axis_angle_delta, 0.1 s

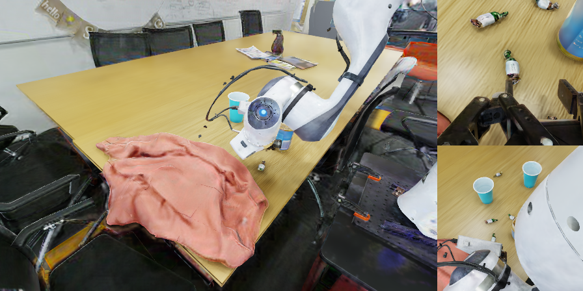R 507 88 53, 25 -62 -74, -91 -42 4, 54. Camera 252 697 533, 46 -65 -60, -79 -61 5

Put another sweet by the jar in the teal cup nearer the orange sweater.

position: 1.7 0.7 0.2; rotation: -0.03 -0.94 0.35 3.1; gripper: 5.4
